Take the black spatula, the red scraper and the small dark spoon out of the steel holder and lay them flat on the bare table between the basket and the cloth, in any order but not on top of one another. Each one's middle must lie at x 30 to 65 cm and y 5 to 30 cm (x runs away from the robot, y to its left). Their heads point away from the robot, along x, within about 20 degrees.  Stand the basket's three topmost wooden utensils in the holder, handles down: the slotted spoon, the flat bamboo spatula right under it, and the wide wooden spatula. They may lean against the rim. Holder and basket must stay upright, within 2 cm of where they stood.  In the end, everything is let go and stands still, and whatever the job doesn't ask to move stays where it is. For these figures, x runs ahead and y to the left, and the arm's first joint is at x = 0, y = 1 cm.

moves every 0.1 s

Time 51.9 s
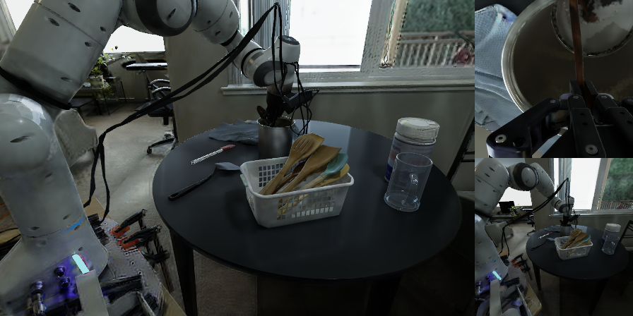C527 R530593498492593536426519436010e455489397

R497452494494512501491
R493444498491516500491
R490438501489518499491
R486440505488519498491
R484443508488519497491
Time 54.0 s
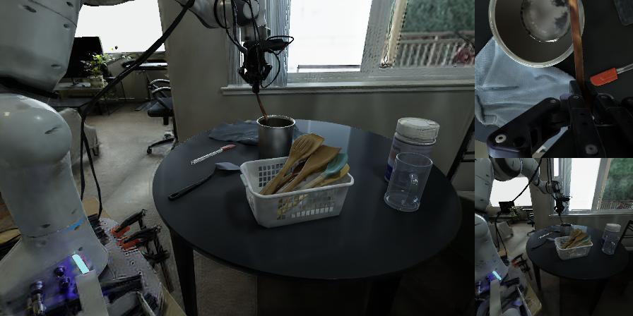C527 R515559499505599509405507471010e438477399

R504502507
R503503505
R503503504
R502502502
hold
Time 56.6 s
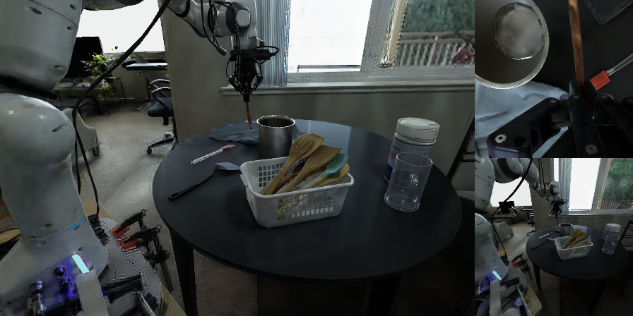C527 R504569498501600497400501494010e435479403

R472529487492529502491
R475532488493529502491
R478535491493529502491
R479538494494530503491
R481542497495530503491
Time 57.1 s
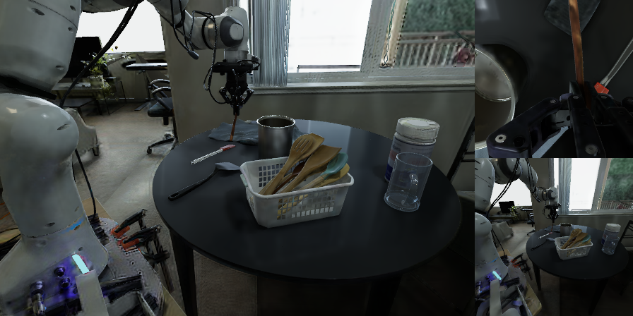C527 R495580493496599487404500527010e434480405

R481544500495530503491
R483546502496530503491
R484547504497531503491
R486548505497530502491
R488549506498529501491
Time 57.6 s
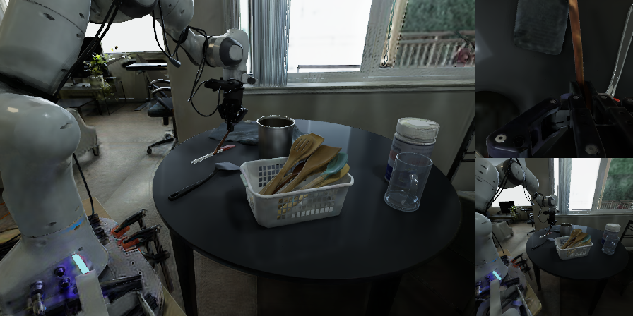C527 R489596491487598483418499558010e435485410

R491550507498526501491
R493550508499523501491
R497536508500517500491
R500533509500513500491
R502529511501510499491
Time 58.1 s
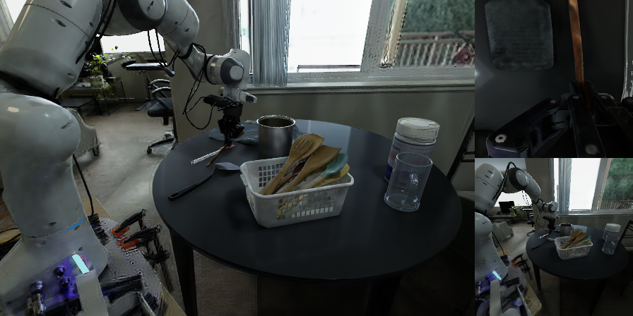C527 R486611491482597482431500572010e437491414

R503524512501509499491
R504524514501507499491
R505523514502507499491
R505523514502506500491
R504521513502506500491
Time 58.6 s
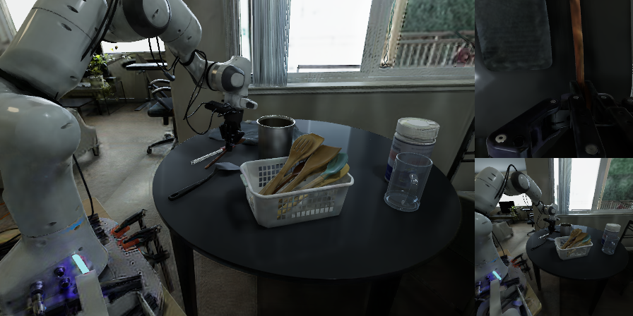C527 R486616492481597482433501575009e438495416

R504519513502505500491
R505518513502505499491
R505518513502505499491
R505517512502505499491
R505516512502505499491
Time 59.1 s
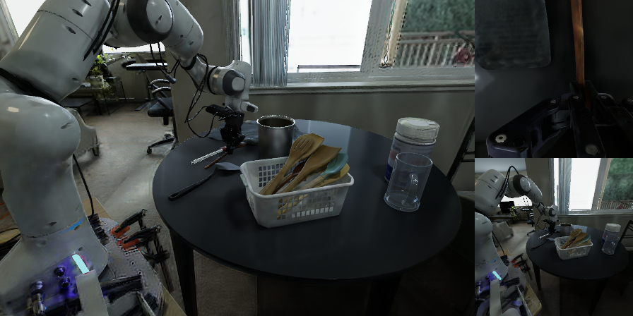C527 R487620492481597482434501575009e438498417

R505515512502505499491
R504513511502505499491
R504511511502505499491
R504510511502505499491
R504509511502505499491
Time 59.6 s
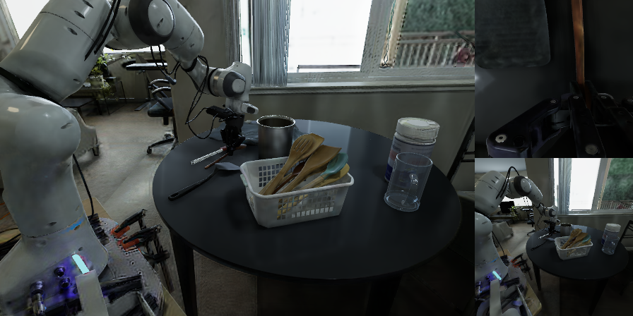C527 R487621493481597482434501575009e439499418

R504509511502505500491
R503508509502504500491
R502505506502502500514
R501502503501501500512
R500500501500500500512
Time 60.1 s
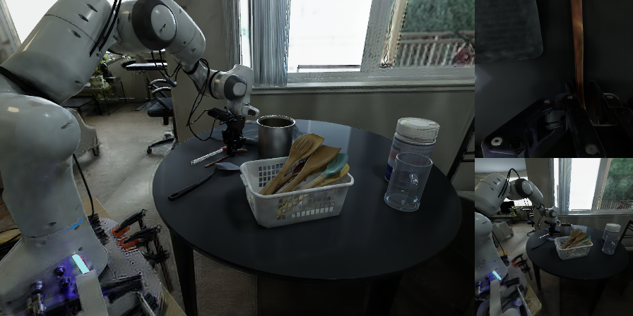C527 R488624495481597485437500578020e439501419

R500498499
R499497499
R499497498
R498498497
R498498497
R498498497
R498498497
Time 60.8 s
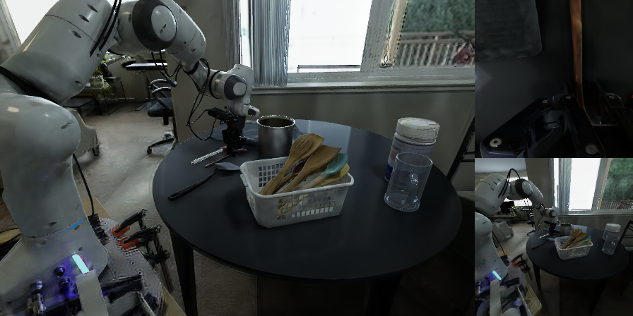C527 R488624496481597485437500578022e439502419

R499498497
R499498498
R500498499
R500498499
hold
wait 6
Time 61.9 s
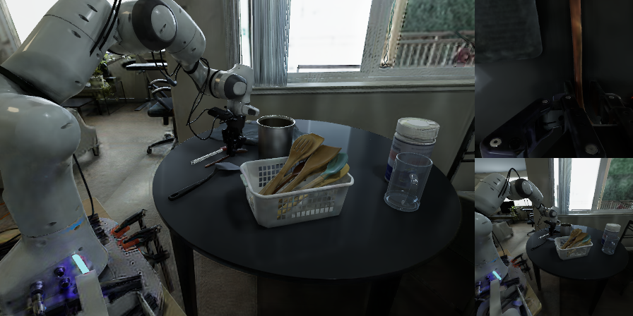C527 R488623496481597484437500578022e439501419

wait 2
R500495498
R501490498
R503478495501500499500
R505468492
R510457484501499497500
R514449478502498497500
